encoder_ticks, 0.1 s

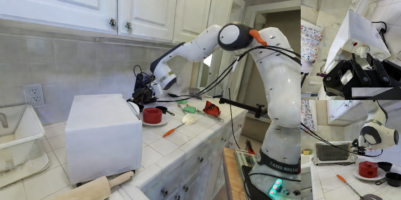R joints -35 33 12 -102 72 102 112, 666 -41 146, 36 90 -26, 33 -38 -87, 40. Camera 315 636 417, 30 -90 -30, -94 -34 6
1649,2418,2182,889,2862,3210,3319,40

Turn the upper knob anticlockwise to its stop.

1653,2432,2184,900,2877,3224,3317,40
